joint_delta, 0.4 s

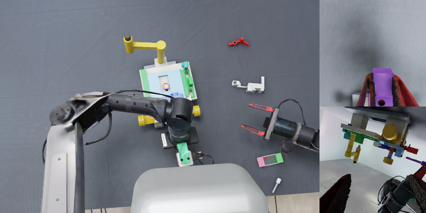R joints -4 102 -62 119 -24 4, 345 -266 145, 47 86 -20, -87 40 -30, 63. L joints -26 174 -70 3 88 70, 275 -28 127, -25 -3 -97, -9 100 -1, 21. Camera 169 47 1035, 26 -3 -97, -10 -99 0

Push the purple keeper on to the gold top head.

R500500500500500500501 L494497475493497526479
